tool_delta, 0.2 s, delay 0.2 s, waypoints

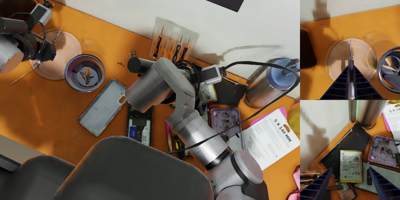R 145 1041 250, 53 83 18, 30 2 -95, 85. L -292 1027 381, 21 91 37, 86 1 -51, 12. Camera 1105, 0 98 21, 100 0 0

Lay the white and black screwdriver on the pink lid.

R490502536501500499501 L488500550500500500488
